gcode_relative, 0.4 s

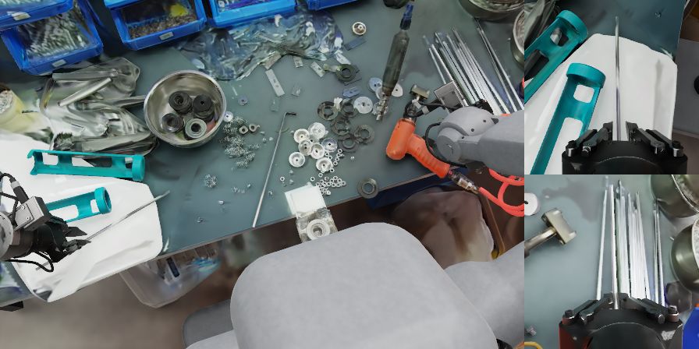R 395 -572 20, 38 -52 -77, 5 -82 57, 6. L 371 304 37, 8 -34 -94, -97 -25 0, 17. Camera 59 27 1076, 30 -10 -95, -31 -95 0

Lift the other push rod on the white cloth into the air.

T1 G91 G1 X-0.1 Y0.0 Z-4.0 A0.0 B0.0 C0.0 S0.0
T2 G91 G1 X-0.2 Y0.3 Z-5.9 A0.0 B0.0 C0.0 S18.5
